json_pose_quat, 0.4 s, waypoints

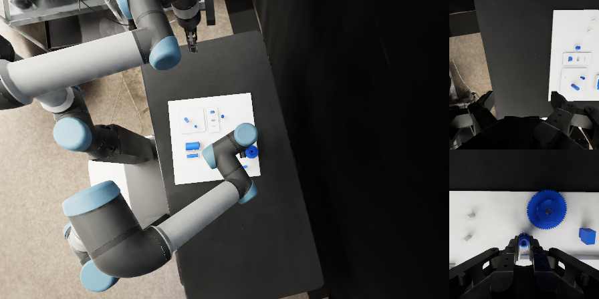R 596 83 40, -1 0 -100, -14 -99 0, 14. L 510 454 301, 0 0 -100, -15 -99 0, 85. Camera 500 -19 1081, 2 9 -100, 97 -25 0
{"right": {"position": [0.596, 0.083, 0.040], "rotation": [0.000, -0.997, 0.071, 0.003], "gripper": 0.014}, "left": {"position": [0.510, 0.454, 0.301], "rotation": [0.001, -0.997, 0.077, 0.002], "gripper": 0.085}}

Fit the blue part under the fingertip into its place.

{"right": {"position": [0.596, 0.083, 0.062], "rotation": [0.000, -0.997, 0.072, 0.000], "gripper": 0.000}, "left": {"position": [0.509, 0.454, 0.301], "rotation": [0.001, -0.997, 0.076, 0.002]}}
